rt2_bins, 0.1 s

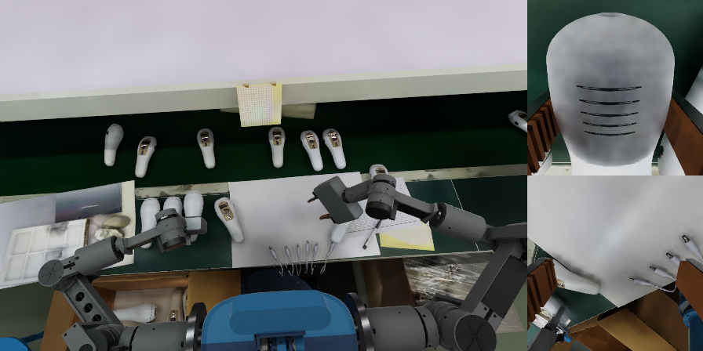R 366 -166 183, 13 45 -89, -76 -53 -38, 63. L 349 280 75, 14 0 -99, 0 100 0, 47. Camera 22 14 1124, 46 -1 -89, -6 -100 -2

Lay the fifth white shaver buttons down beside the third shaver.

0 128 128 128 129 129 128 22 128 128 128 128 128 128 249
